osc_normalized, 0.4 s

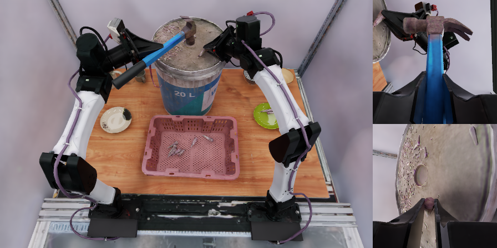R 490 -51 389, 80 48 -37, 0 -61 -79, 14. L 372 106 490, 51 -86 10, -20 0 98, 25. Camera -175 5 968, 51 3 -86, 2 -100 -2

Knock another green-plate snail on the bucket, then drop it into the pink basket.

[0.003, 0.004, -0.070, -0.024, 0.031, 0.003, 1.00, 0.037, -0.110, 0.019, 0.000, -0.017, -0.076, 1.00]
